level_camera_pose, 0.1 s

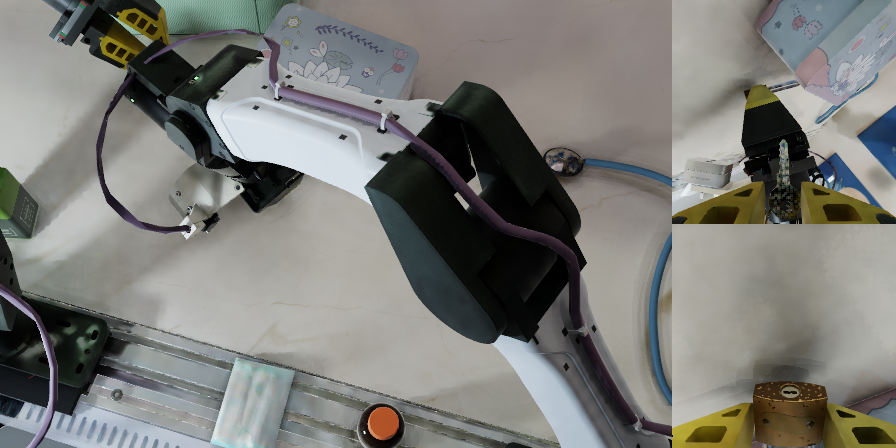R -74 678 382, 13 92 36, -63 -20 75, 29. L -185 569 462, 75 59 -30, 65 -59 48, 14. Camera 701, 0 91 42, 100 0 0
R481669346513592536437480575029 L454642365575559470565441548014

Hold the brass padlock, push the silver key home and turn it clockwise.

R477666347493591542450461577000 L454642365575559470565441548011
